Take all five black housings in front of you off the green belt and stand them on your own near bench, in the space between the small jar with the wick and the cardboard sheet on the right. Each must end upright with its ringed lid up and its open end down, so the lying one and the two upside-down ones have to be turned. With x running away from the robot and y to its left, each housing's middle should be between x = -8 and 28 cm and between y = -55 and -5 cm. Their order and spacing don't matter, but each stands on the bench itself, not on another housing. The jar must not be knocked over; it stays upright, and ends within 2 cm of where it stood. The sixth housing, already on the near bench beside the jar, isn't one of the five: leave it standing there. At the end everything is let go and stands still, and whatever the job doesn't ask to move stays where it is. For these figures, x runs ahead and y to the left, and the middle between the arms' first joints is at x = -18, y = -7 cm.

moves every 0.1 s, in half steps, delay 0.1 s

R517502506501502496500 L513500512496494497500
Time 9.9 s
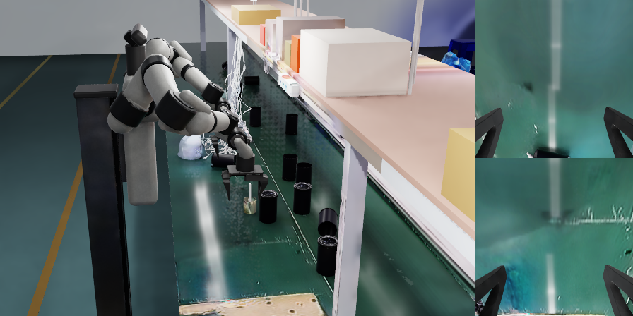C519 R505675648497600499599503513089e462587586 L493675738501600501401501486089e433586785

R536502515499504492500 L521502523492486497500
R573506528500510486500 L547504553487470492500
R594512539500512482500 L559510571479460491500
R609514547501512480500e566544549 L577512587479456491500e497500504
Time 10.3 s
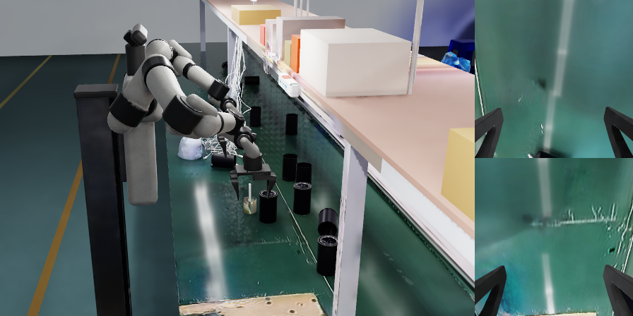C519 R515675651504600499600497507089e468591590 L502673744507600494404505473089e433586786

R608516553500512482500e565544557 L578516592479458493500e508508501
R614514554500512482500 L591508589479460489500
R621506557501510478500 L600504580478462485500
R616516552501510480500 L590520579477460489500
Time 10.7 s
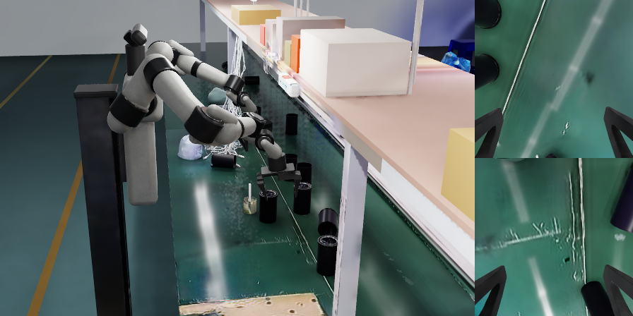C519 R538678659517599498599483498089e480600601 L521673765520597484417508444089e434589786

R608526551500510482500 L586528577475460491500
R604532549500512482500 L588530563475460489500
R600534550502510482500 L583536554475460489500
R569538538502506488500 L561544523481474493500
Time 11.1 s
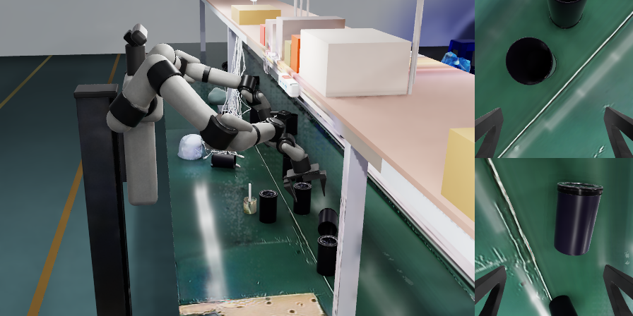C519 R561683666530595495595470488089e488610614 L540675783536591479439506421089e441598785

R541540526501502494500 L542548502486486496500
R516526514 L520532487492496499500
R505508505 L506516489
R503498505 L499506496
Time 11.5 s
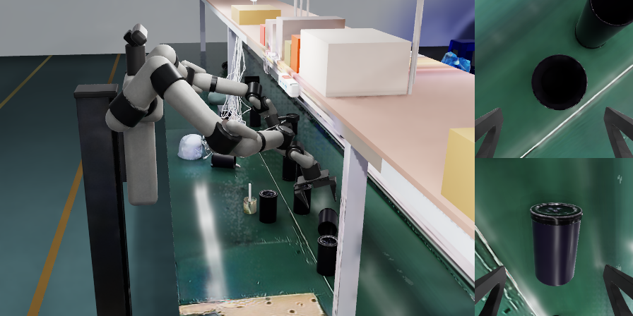C519 R568689670533594495593467486089e490615623 L548681785541588476448501415089e448606782

R503496505 L499504496
R503496505 L496504499
R504496503 L496504499
R502496502 L498504498
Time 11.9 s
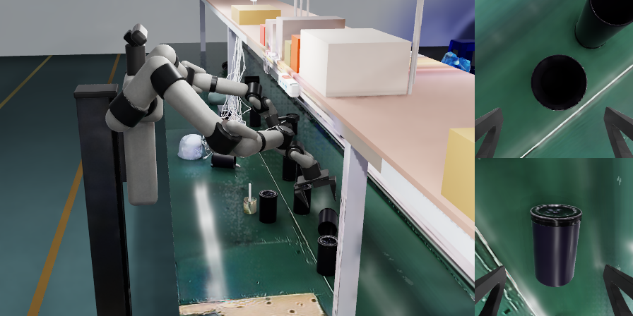C519 R569689670533594495593467486089e490615623 L548681785541588476448501415089e448607782

L498504498
hold
hold
hold
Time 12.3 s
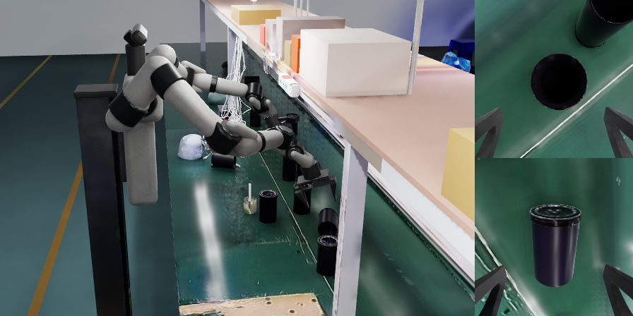C519 R569689670533594495593466486089e490616624 L548682785540588476447501415089e448607782

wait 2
R507516507500504500500 L508512489
R516532514500508500500 L515526480
R520556517 L524546471
R514574512 L528560474
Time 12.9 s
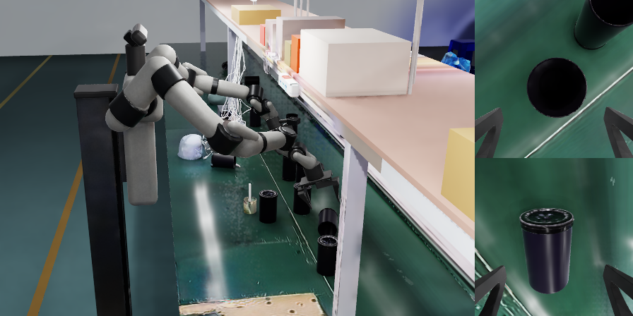C519 R572691671534594493592465483089e491617627 L549685783540588476447501415089e449609781

R512566504 L525552479
R508552501 L521540481
R507534505 L516524486
R503526505 L513518492
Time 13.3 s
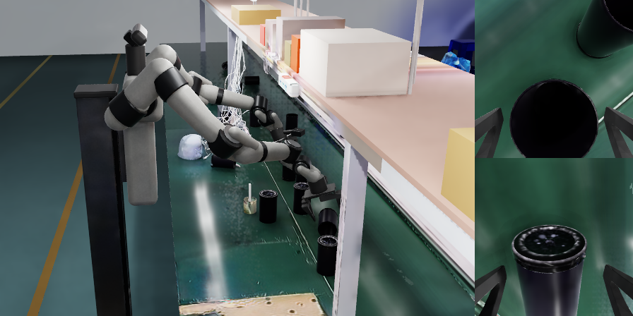C519 R575702672534594493592466483089e491622634 L554694780540588476447501415089e455615776

R500518502500502500460 L507512495500500500460
R498514500500502500460 L503508496500500500460
R498508502500500500461 L503502496500500500460
R496506499500500502476 L502502498500500500475
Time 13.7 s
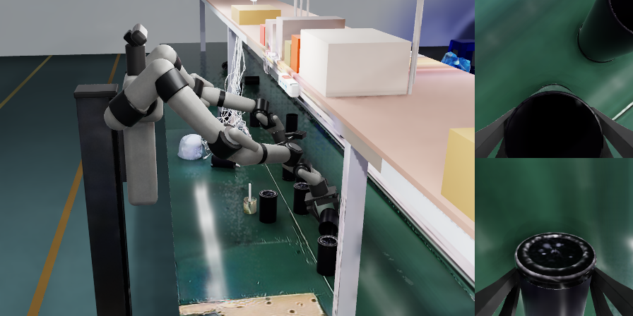C519 R576705672534594493592465483061e491624636 L555696779540588476447501415062e456617775

R496482497502500502476 L498478498498500500475
R494458497502500502476 L497454495498500500475
R482450487518500498490 L465440473480500501490
R477448479533500492490 L438436455463500503490
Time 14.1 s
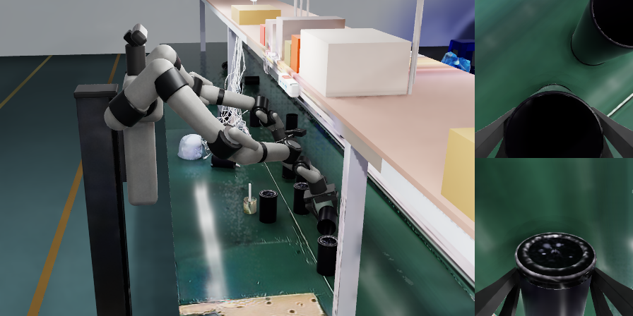C519 R574701673534594497592466482061e490623632 L554691777541587472446498416062e454615777

R466470453546504490490 L417456440449500507490
R450500439549504495490 L409480431442500512490
R434514438555502495490 L420480410438502510490
R427508443559500494490 L434472394437502505490
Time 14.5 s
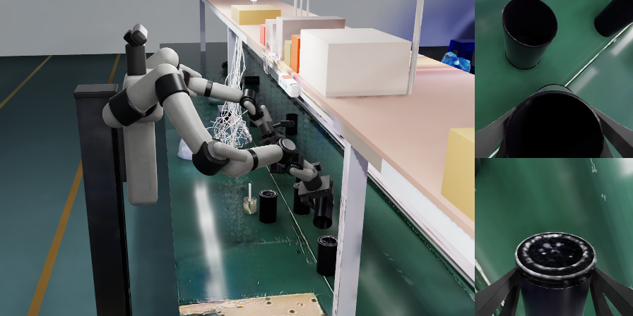C519 R569691669542586529590467470061e479626608 L539682762537572442446465423062e442610784

R424504439560502492490 L453464385437502505490
R418508438557502494490 L462462378437502505490
R415506442559500494490 L483456373435502505490
R417502444561500494490 L496452368435504505490
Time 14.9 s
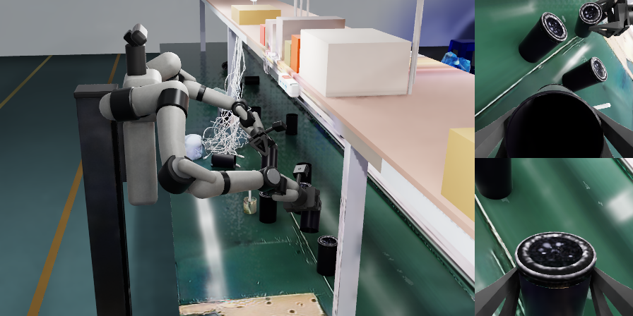C519 R557687659548561563587475457061e459630589 L531675739534541415447434447062e437614785

R425498447559500494490 L518450369435504505490
R430500452559500494490 L530446373433504505490
R436508455559500494490 L540448388437504505490
R439512459559500494490 L542450399441504506490
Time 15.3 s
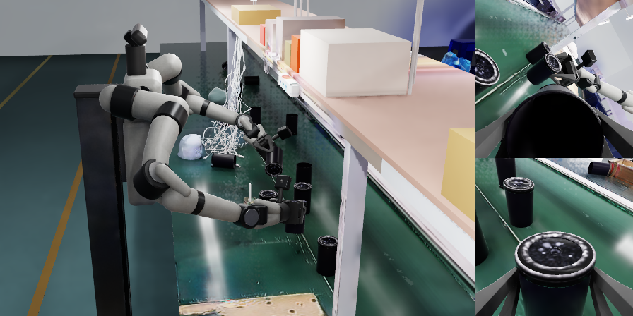C519 R544684649551524582586489450061e446632583 L535665715531502405447417481062e441625779

R457526476543500496490 L537458424457502506490
R474538486527500498490 L528466443471502504490
R490524497512500500490 L516480474488502502490
R498504502 L507490493
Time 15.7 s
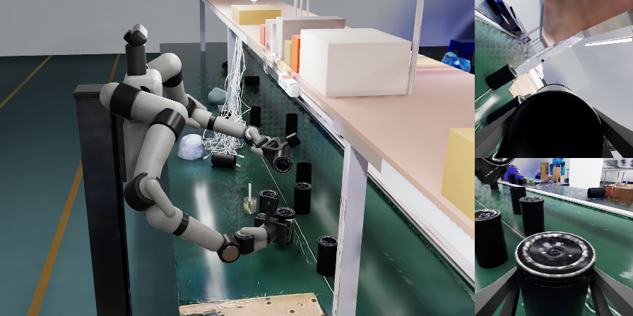C519 R536690644552502585585500448061e439642588 L541660702530479407450414504062e448635771

R499496504 L502490498
R499496504 L500492500
R499496504 L500494500
R500496502 L502494500
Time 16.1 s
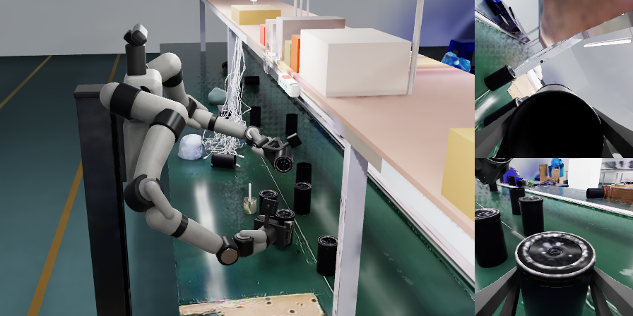C519 R536690643552501585585500448061e439643588 L541659701530478407450413504062e449635770

R500496502 L502496500
R499496504
R499498504
hold
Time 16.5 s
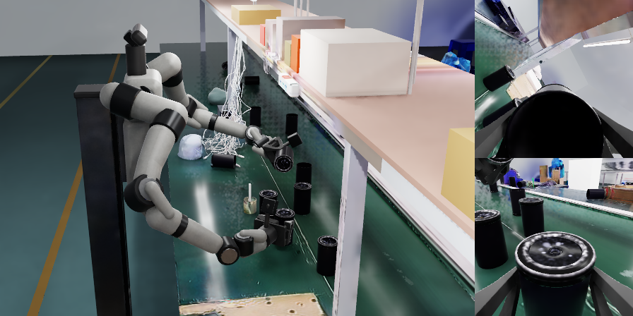C519 R536690644552501585585500448061e439643589 L541659701530478407450413505062e449635770

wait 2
R500508498
R500518498
R500518498
R498514502
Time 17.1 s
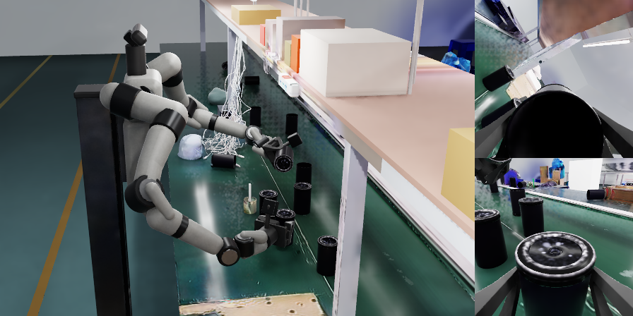C519 R536691643552500585585501448061e439644589 L541659701530478407450413505062e449635770

R500506502500500498531
R500506500500500500531
R486506482500500500526
R475508462500500502507
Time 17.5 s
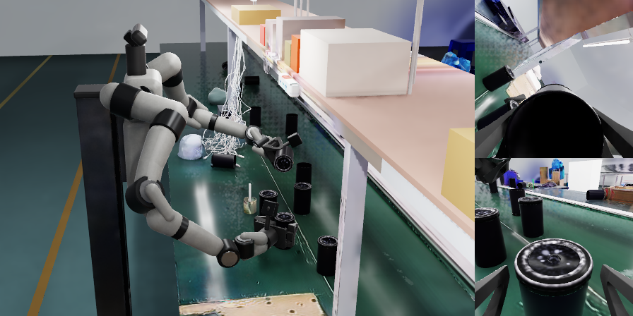C519 R536691644552499586586500448086e439644590 L541659701530478407450413505062e449635770

R463494446498498502500
R455482445497494504500
R469442492498482502500
R487412535498476502500
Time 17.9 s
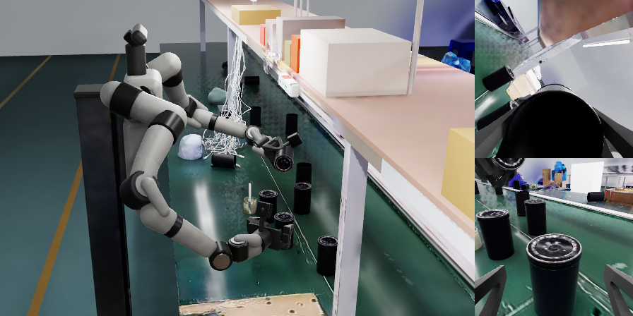C519 R531687636549499587587500451089e437638584 L541658701530478407450413505062e449635770

R502400571498472500500
R514408577496476499500
R522420592498478500500
R522432604498476500500
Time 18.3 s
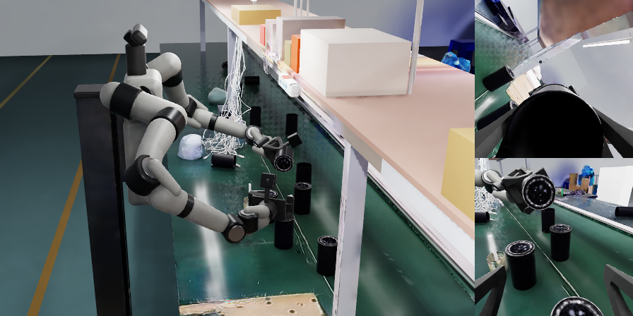C519 R531668649532500595595500468089e443627580 L541658701530478407450413505062e449635770

R523454614500476500500
R522464618502474498500
R519480596502482498500
R519492565502492498500
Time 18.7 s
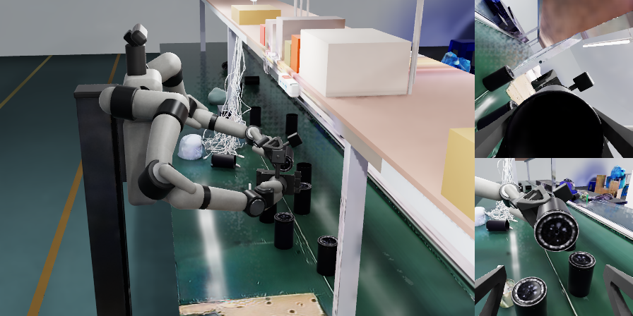C519 R535659671515500599599500485089e450632585 L541658701530478407450413505062e449635770

R512502530
R503508510
R500508500
R500510498
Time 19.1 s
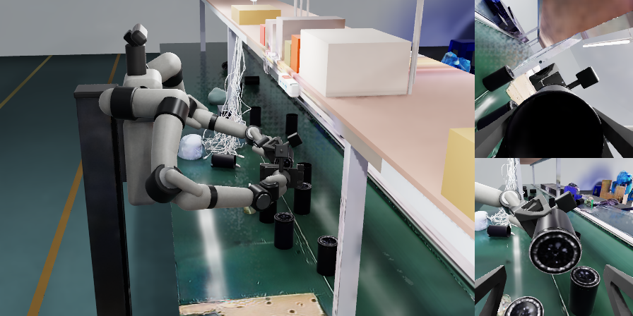C519 R536658678513498599599500487089e453636589 L541658701530478407450413505062e449635770

R500510498
R500510498
R500508498
R500506498
R500504500
hold
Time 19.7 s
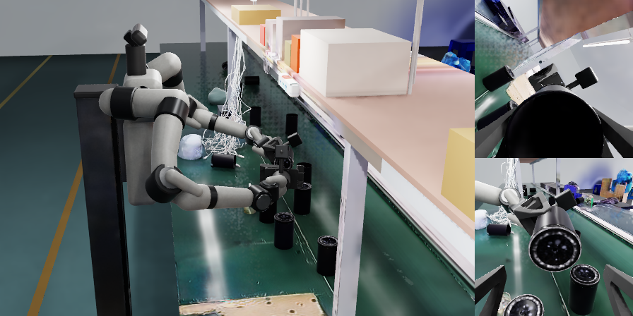C519 R537659677513499599599500487089e453636589 L541658701530478407450413505062e449635770

hold
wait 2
R503500519
R505502537
R508496558
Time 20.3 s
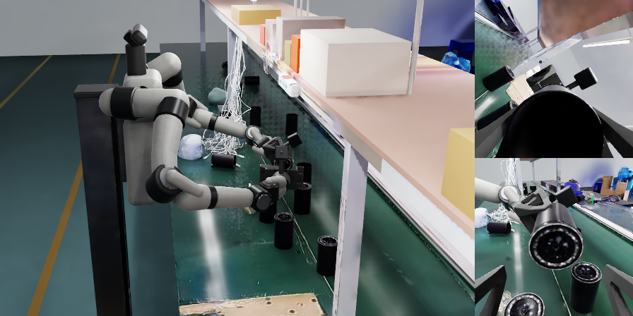C519 R536660679513500599599501487089e453637590 L541658701530478407450413505062e449635770

R513490566
R514488558
R512488548
R510492532
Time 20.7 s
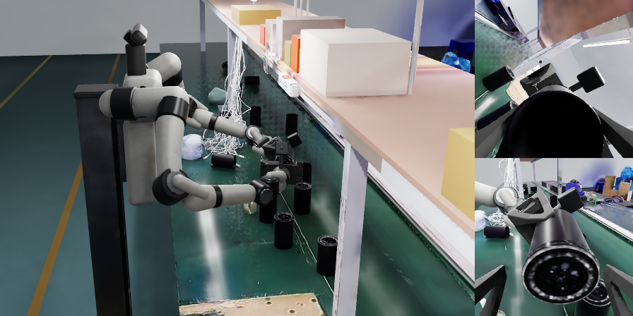C519 R537660691512500599599501488089e456641595 L541658701530478407450413505062e449635770

R507492525
R506494513500502498460
R507494507500502498460
R506496503500500500460
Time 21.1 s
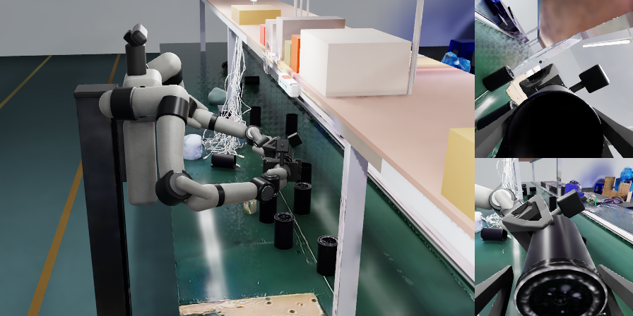C519 R538660695513500599599500487069e458643598 L541658701530478407450413505062e449635770

R501496504500500500475
R500496502500500500475 L500500500500500500529
R500496502500500500475 L498502500500500500529
R497496479 L493506521500500500525
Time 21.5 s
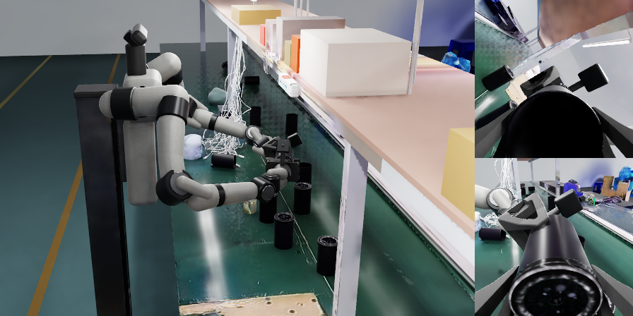C519 R539660695513500599599501487062e458643598 L541658701530477407451413505074e449635770

R496494457 L486512542500500500505
R524498431490500499490 L490522571510500499500
R550504418478498501490 L496534588520500501500
R579512410461500505490 L515534581540502500500
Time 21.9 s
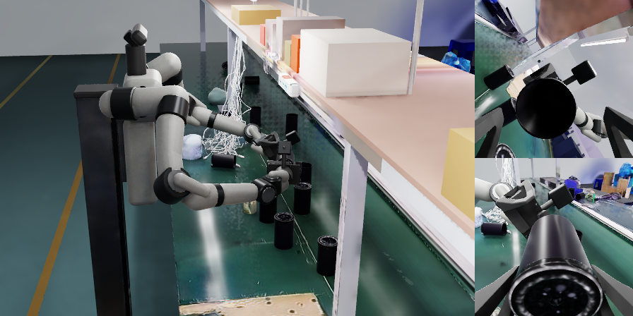C519 R540661686513505599599501487062e458639594 L540660710529479407449414504089e448632772

R598502406449502501490 L537520570555504494500
R596500406443500500490 L548508563562506490500
R588504403441500502490 L550510559562506492500
R568512402441500504490 L547516557561506494500
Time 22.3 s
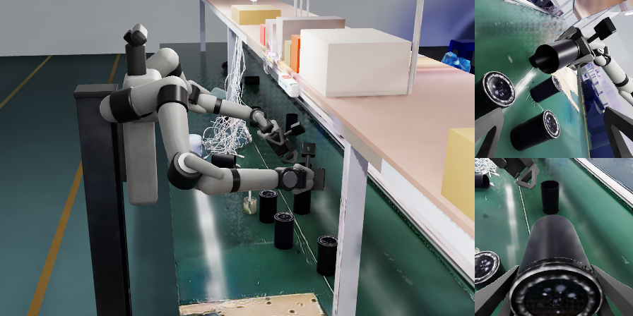C519 R557666667512541591599501486062e467627593 L547664724526513404446420474089e453622774

R547514408441498506490 L543518556563508495500
R519518410443498506490 L538518560563506495500
R503520406441498506490 L538516562561506494500
R473526405441498506490 L530518563561506494500
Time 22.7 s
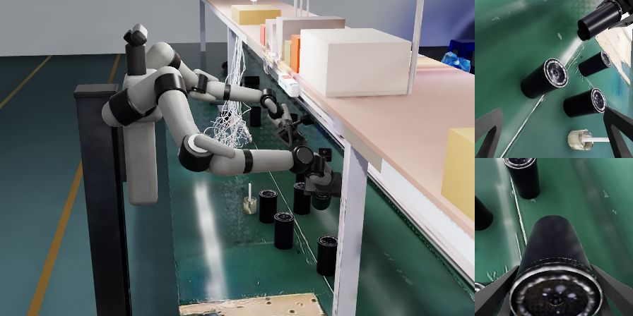C519 R565672648509575565599500487062e474615593 L555667737524551417441440446089e461611772

R454526409441500506490 L522522562561506494500
R433530416439500506490 L516522561561506494500
R424532419439500504490 L512524562561506494500
R420534434449498503490 L504528557559506494500
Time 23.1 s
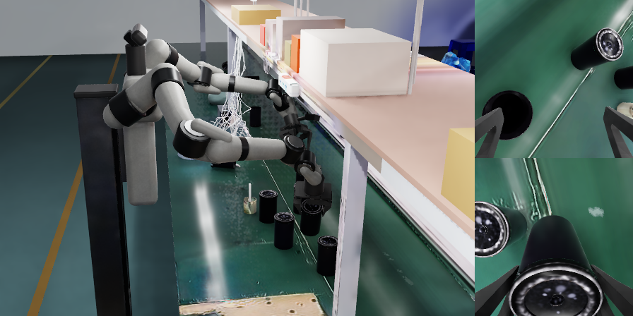C519 R553681631502596528599502487062e471605589 L560671749524580445436470429089e465604770

R423538441455498502490 L501530551559506494500
R447540462472500500490 L502532533543504496500
R468538481486500500490 L503532523527502498500
R493518493494500497490 L499524508512500500500
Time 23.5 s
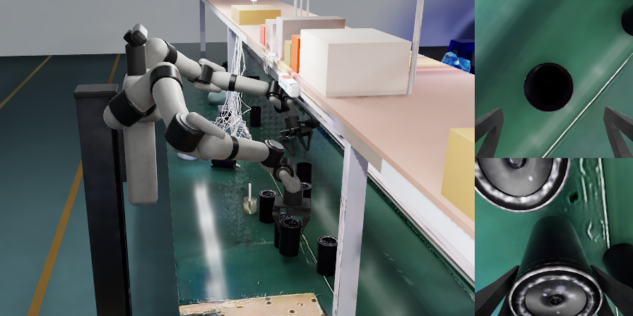C519 R539690621499600502599501487062e467601587 L561677757526593473433497426089e466602769

R496506501 L495516505
R499500504 L495510507
R501500504 L495510505
R501500504 L495508505
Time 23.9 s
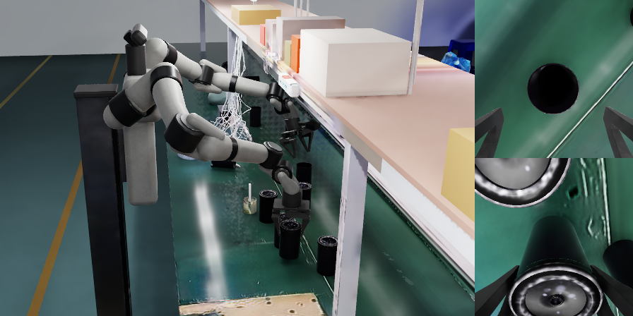C519 R539691620500600500599500487062e467601587 L561678757527593476433500426089e466603768

L495508505
L495508505
L495506503
L498504502
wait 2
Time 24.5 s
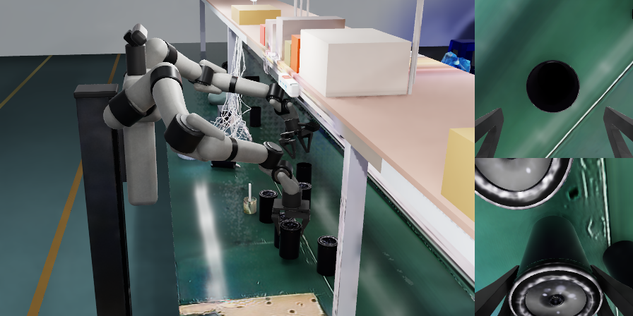C519 R538691620500600500599500487062e467602587 L561679758526594477433500426089e466603767

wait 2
R498512500 L505520497
R500526500 L509538493
R498524500 L512558484
R498516500 L520564474
R502506498500500500529 L522552475
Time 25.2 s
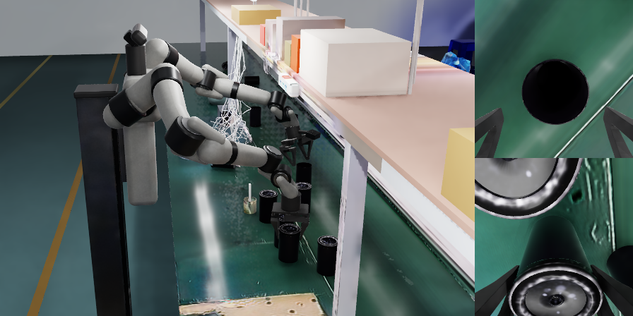C519 R538694620500600500599500487062e467603587 L562688758525594479434501425089e469607764

R505504497500500500529 L515542476
R503484496500500500525 L514526484
R500460498500500500506 L512518489
R499438506508500499500 L507510491498502498460
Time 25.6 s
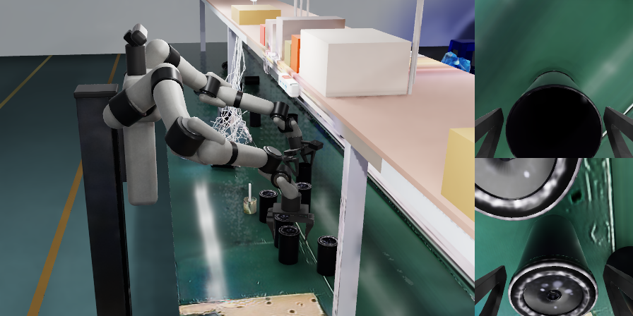C519 R538694621500600500599500488089e467603587 L564696755525594478434501425089e472612759

R502420512516500498500 L505504491498502498460
R502440529535500497500 L505498495498502498460
R500462542549500493500 L505498497498500498475
R495482552556502492500 L505474497496500499475
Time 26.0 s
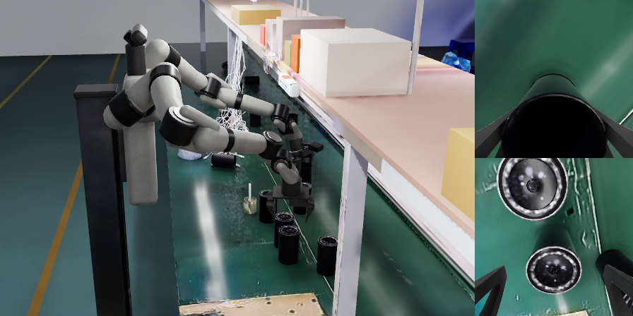C519 R539680626504598518599498488089e463596584 L564697754525594478433501425062e472613758

R482500554557502498500 L505452495496500499475
R490492561559500498500 L495426475480500501490
R497482562557502494500 L487406462463498503490
R497480564557504494500 L476418452448498509490
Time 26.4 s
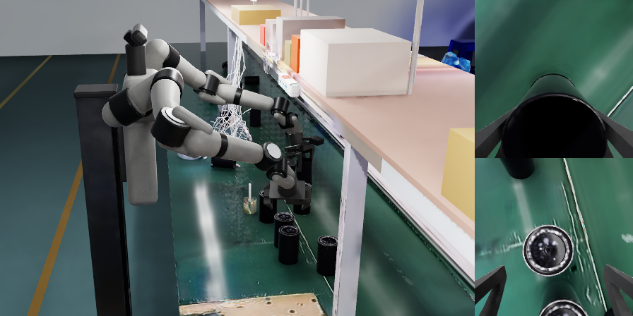C519 R537677641507582557599499489089e459597581 L563688749524592469433492426062e471610761

R494478570559502494500 L473434450442496510490
R498472570559502494500 L468444437438496510490
R500466575559502494500 L462450424438498512490
R500462575559502494500 L457458419438498512490
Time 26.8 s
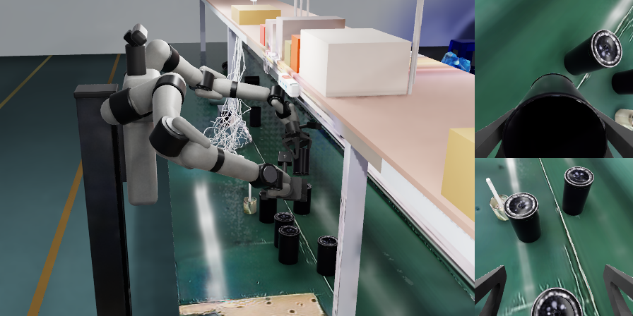C519 R536671655511552585599499488089e459603581 L558675737520574435436460435062e466609768

R500462571559502494500 L459456418438496512490
R501460569555500494500 L457460419438498512490
R501460569553500495500 L456464421438498512490
R502470559537500497500 L460466424436498511490
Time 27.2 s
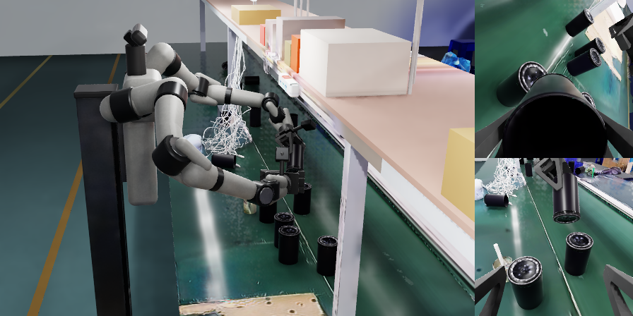C519 R536662670513514598599499487089e459616584 L550667720517541410441431457062e461617771

R503482549522500499500 L463466428436498511490
R505490523508500499500 L469468435438498510490
R505498505 L473468436440498508490
R505502497 L481472451453498506490
